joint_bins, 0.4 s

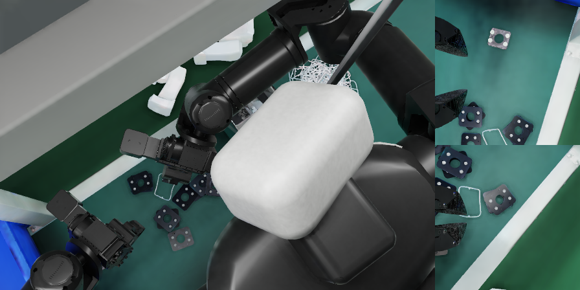R joints -67 -15 100 -101 -122 34 -63, 296 95 54, 20 19 -96, 66 -75 -1, 11. L joints -75 86 -114 -140 140 9 65, 202 264 87, -1 -1 -100, 27 -96 0, 51. Camera 73 110 1128, 19 -13 -97, -57 -82 0

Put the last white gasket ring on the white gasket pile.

131 130 129 133 133 128 131 30 128 128 128 128 128 128 128 142
